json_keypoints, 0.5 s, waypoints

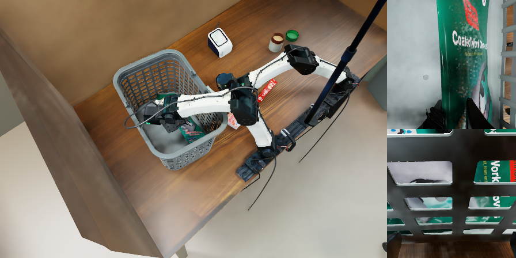R 326 350 56, 17 92 -35, 98 -18 -1, 100. L 333 467 116, 33 -31 -89, -16 -95 27, 18. Camera -178 797 1194, 36 -30 -89, -65 -76 -1
{"right": {"points": [306.1, 239.4, 97.7, 267.3, 361.1, 56.4, 385.5, 339.0, 55.4]}, "left": {"points": [292.6, 503.6, 223.4, 329.6, 448.8, 121.5, 335.7, 484.6, 111.4]}}

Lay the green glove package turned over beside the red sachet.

{"right": {"points": [306.2, 239.5, 98.1, 267.1, 361.4, 57.1, 386.0, 339.2, 56.3]}, "left": {"points": [291.9, 499.2, 232.5, 330.4, 454.2, 127.6, 333.6, 473.3, 122.6]}}
